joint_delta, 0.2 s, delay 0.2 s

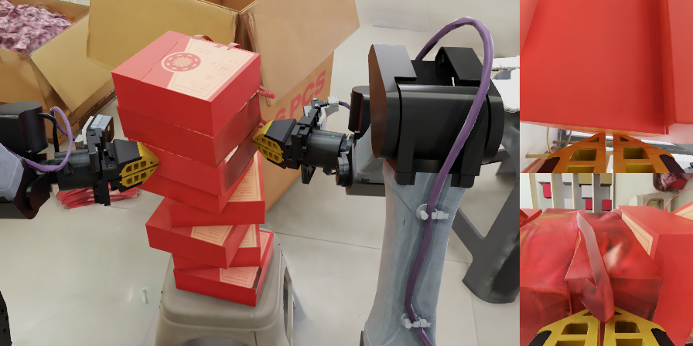R joints 5 115 48 47 -70 70, 392 -45 127, 25 96 -11, 1 -12 -99, 0. L joints 7 97 22 54 69 -70, 317 115 124, 46 -88 -13, 6 -12 99, 0. Camera -218 -122 618, 73 9 -68, 13 -99 1

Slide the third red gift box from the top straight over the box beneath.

R509520536457506505500 L503512513492499500500
